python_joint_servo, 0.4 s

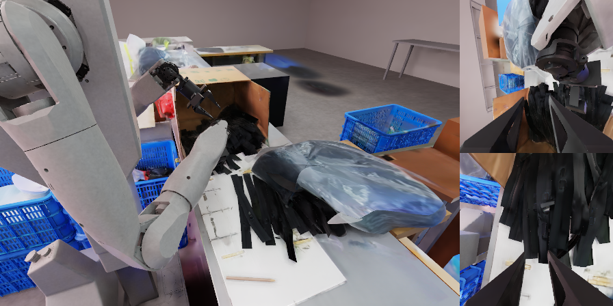R joints -14 -17 48 103 45 -41 82, 389 104 49, -7 41 -91, 99 15 -1, 38. L joints -5 28 -19 -144 -71 31 80, 411 102 283, 68 -27 -69, -71 2 -70, 43. Camera 174 -689 628, 30 79 -54, 94 -35 0
right.servo_j([-0.249, -0.289, 0.832, 1.800, 0.780, -0.721, 1.433])
right.gripper.move(0.038)
left.servo_j([-0.089, 0.482, -0.338, -2.521, -1.233, 0.545, 1.390])
left.gripper.move(0.043)

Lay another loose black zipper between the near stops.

right.servo_j([-0.248, -0.277, 0.834, 1.764, 0.770, -0.673, 1.413])
right.gripper.move(0.039)
